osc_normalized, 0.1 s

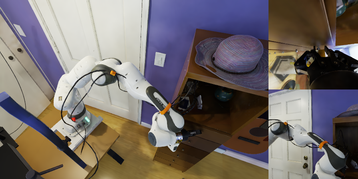R 762 310 -443, 56 72 -40, 50 9 86, 44. Camera 651 -211 404, -37 53 -76, 82 57 0

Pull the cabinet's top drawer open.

[0.001, -0.002, 0.000, -0.004, 0.000, -0.002, 0.00]
